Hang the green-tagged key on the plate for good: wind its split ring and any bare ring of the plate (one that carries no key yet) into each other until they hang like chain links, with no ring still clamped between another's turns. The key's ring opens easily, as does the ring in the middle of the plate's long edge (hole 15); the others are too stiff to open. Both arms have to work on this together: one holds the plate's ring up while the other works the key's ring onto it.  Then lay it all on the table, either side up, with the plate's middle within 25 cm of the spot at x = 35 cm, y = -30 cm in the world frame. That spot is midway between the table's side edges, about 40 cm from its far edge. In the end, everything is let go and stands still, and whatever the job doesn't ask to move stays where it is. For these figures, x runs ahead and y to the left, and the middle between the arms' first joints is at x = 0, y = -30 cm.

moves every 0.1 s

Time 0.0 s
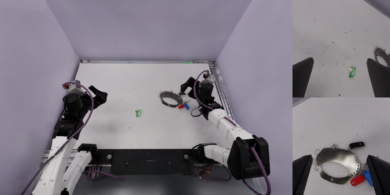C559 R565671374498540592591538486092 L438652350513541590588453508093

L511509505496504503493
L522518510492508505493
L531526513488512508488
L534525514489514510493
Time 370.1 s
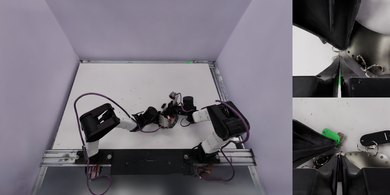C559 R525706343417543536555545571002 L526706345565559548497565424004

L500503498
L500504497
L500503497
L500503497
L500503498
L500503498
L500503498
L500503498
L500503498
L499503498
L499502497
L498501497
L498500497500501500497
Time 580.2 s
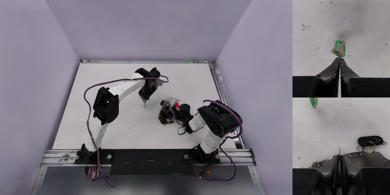C559 R524708349428534561564498577002 L503694364507600504569498427004

L479499484476497523497
L476497480481497519497
L473495476485497515497
L474491476489498512497
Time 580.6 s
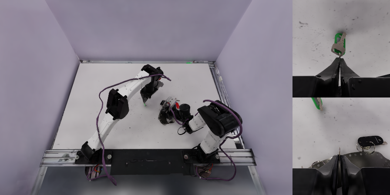C559 R524708349428534561564498577002 L502697363495599491569497428004

L481490484493498508497
L486491490495498506497
L488492492496498505497
L490492494497498504497
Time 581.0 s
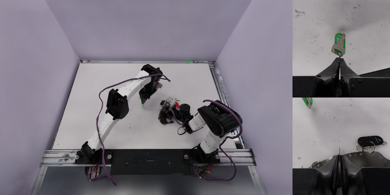C559 R524708349428534561564498577002 L500695361492599488570497429004

L493495496498499503497
L495497497
L497498498
L498499498
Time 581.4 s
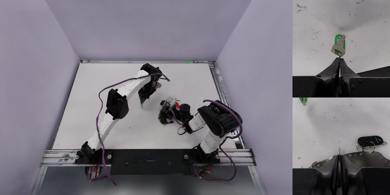C559 R524708349428534561564498577002 L498694361490599487571498429004

L499499498
L499499498
L499500498
L499500498
L499500497
L499500498
L498500498
L498500498
L498502498
L499505497499501500497
L496505493498502501497
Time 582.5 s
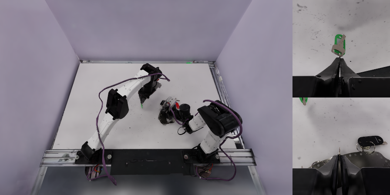C559 R524708349428534561564498577002 L497695360489598486571498429004

L494505488498503501497
L496500489501503499497
L500496493505503496497
L506496499508503493497
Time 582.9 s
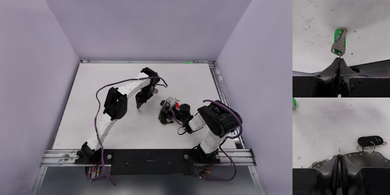C559 R524708349428534561564498577002 L491698353481595477571497430004

L508500501509502492497
L509505503509502492497
L510509503508502492497
L513506507509502492497
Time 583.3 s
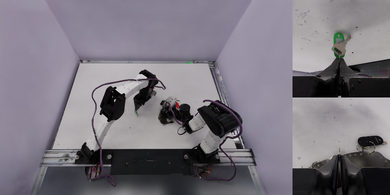C559 R524708349428534561564498577002 L488699349479595475571497430004

L514507508509502491497
L516508510510502491497
L516511509510502491497
L518513512510502491497
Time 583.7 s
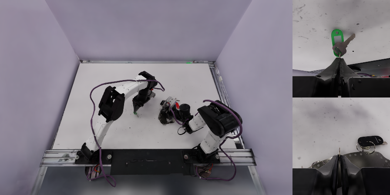C559 R524708349428534561564498577002 L487701348479595475571497430004

L519514513510502491497
L517511511509502492497
L516509509508502493497
L515506508507502493497
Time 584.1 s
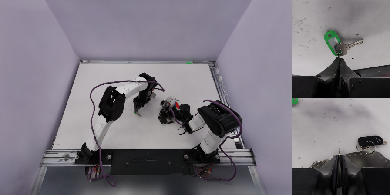C559 R524708349428534561564498577002 L488704349481596477571497429004

L515503508507502493497
L514503508507502493497
L513502507507502494497
L513502507507502494497
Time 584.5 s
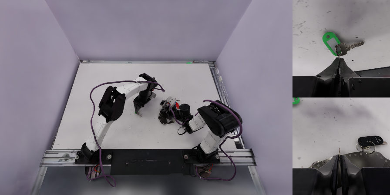C559 R524708349428534561564498577002 L488705349482596478571497429004

L513500507507502494497
L512498508506501494497
L508497508505500495497
L504498506503500497497
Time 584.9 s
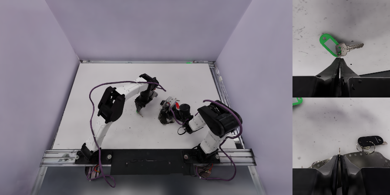C559 R524708349428534561564498577002 L492704351486598484569498428004

L501501503
L499502500
L498502499
L498501499
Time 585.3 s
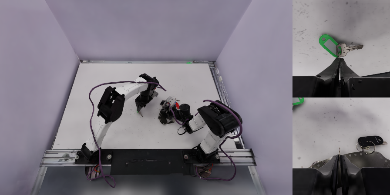C559 R524708349428534561564498577002 L492704351487598485569498428004

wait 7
L499502497
L498503495
L497505493
L497505493
L500503495
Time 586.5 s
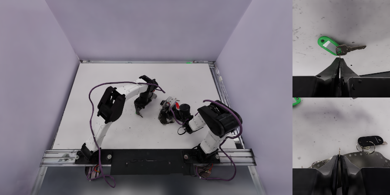C559 R524708349428534561564498577002 L490707348484597481569498428004

L502500497503501497497
L504499499503501497497
L505498501503501497497
L506498502503501497497
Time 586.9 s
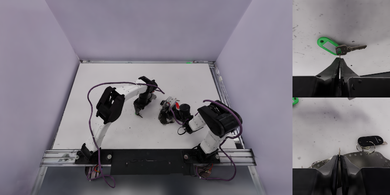C559 R524708349428534561564498577002 L489707348484597482569498428004

L505498502502501498497
L505498501502501498497
L505498501
L504498501
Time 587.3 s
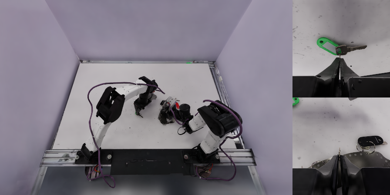C559 R524708349428534561564498577002 L490707348485597483569498428004

L503498501
hold
hold
hold
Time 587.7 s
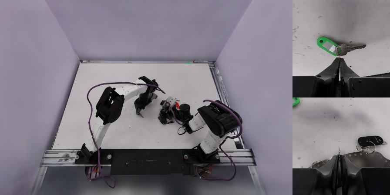C559 R524708349428534561564498577002 L491706348486598484569498427004

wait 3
L499502499
L499503499
L499504498
L499503499
L499503499
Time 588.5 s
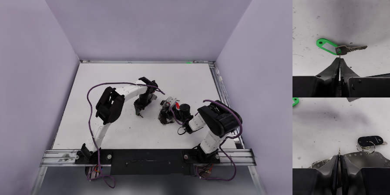C559 R524708349428534561564498577002 L490708347485598483569498427004

L500502499
hold
hold
L501498501
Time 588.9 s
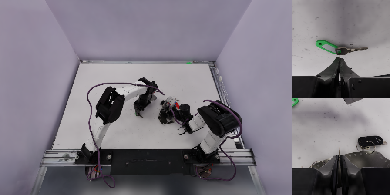C559 R524708349428534561564498577002 L490709347485598483569498427004

L501498501
L501498501
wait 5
L500501500
L500502500
L500502500
L500503500
L500503500
L500503500
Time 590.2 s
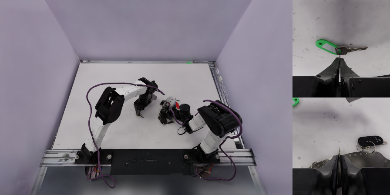C559 R524708349428534561564498577002 L490708347486598484569498427004

L500503499
L499503499
L499503499
L499503499
L499502499
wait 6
L500501500500500500514
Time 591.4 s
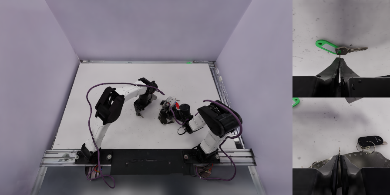C559 R524708349428534561564498577002 L490708347486598484569498427004

L500501500500500500505
hold
L500501500500500500495
hold
